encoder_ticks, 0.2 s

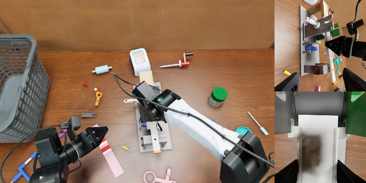R joints 40 103 81 -56 9 33, 315 -20 132, 29 3 -96, 9 -100 -1, 52. L joints 16 38 30 -37 51 -31, 219 170 203, 62 -64 -45, 4 -54 84, 60. Camera 20 36 866, 48 0 -88, -2 -100 -1
2503,3215,2972,1411,2147,2428,52,2225,2483,2386,1624,2633,1690,60

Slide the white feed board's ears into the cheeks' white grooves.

2495,3226,2985,1413,2146,2419,42,2225,2483,2386,1624,2633,1690,59
